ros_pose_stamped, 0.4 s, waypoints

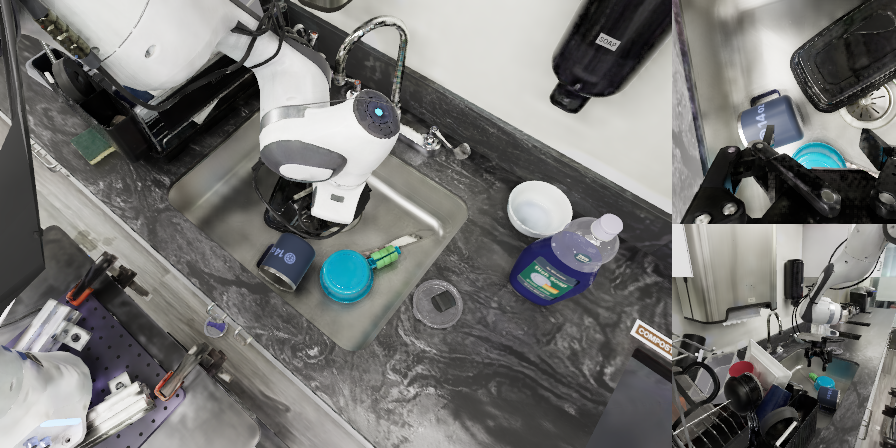R 524 -93 27, -11 30 -95, 96 -20 -17, 88. Camera 247 -390 773, 34 29 -89, 64 -77 -1
pose: {position: {x: 0.5237, y: -0.0928, z: 0.0273}, orientation: {x: -0.774, y: -0.612, z: -0.051, w: 0.153}}
gripper: {position: 0.0878}

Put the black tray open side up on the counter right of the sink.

pose: {position: {x: 0.5707, y: -0.0930, z: -0.0094}, orientation: {x: -0.922, y: -0.266, z: -0.021, w: 0.280}}
gripper: {position: 0.0882}
